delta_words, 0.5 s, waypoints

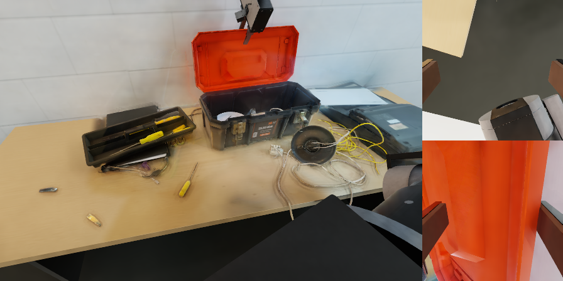R 122 209 820, -14 85 51, -21 -53 82, 56. L -612 261 75, -1 100 -1, 50 0 -86, 74. Base. Head -30 42. Camera 539, 0 67 74, 100 0 0

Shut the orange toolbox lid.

R right 8 up 3 near 29 tipaway 0 close 2 L right 0 B500500500 E501500
